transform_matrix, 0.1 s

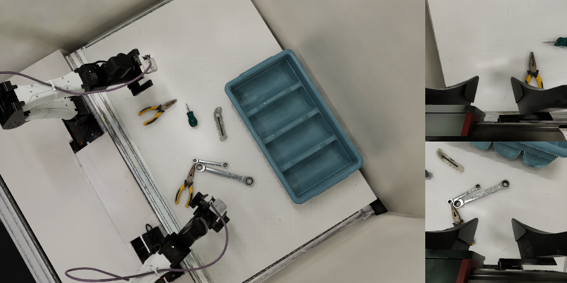R 267 -247 96, 81 22 -55, 30 -95 6, 85. L 284 302 99, 69 1 -73, -13 -98 -14, 85. Camera 294 -176 1340, 6 10 -99, 85 -52 0
right matrix: 0.507 0.296 0.809 0.267 0.211 -0.953 0.216 -0.247 0.835 0.062 -0.546 0.096; gripper: 0.085
left matrix: 0.715 -0.129 0.687 0.284 -0.187 -0.982 0.010 0.302 0.674 -0.136 -0.726 0.099; gripper: 0.085

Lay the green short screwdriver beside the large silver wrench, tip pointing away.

right matrix: 0.441 0.430 0.788 0.289 0.276 -0.900 0.337 -0.203 0.854 0.069 -0.515 0.115
